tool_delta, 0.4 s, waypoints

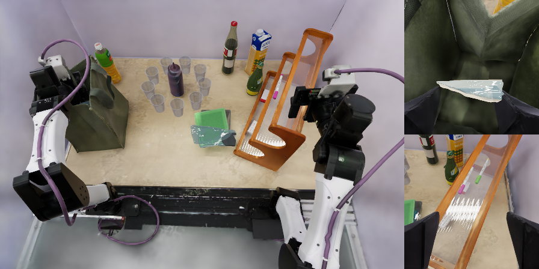R 311 522 391, 5 24 97, 100 -9 -3, 90. L -469 661 510, -29 56 78, 94 0 35, 69. Camera 890, 0 89 46, 100 0 0

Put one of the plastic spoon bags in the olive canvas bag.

R500500500500500500500 L489501523500503500498
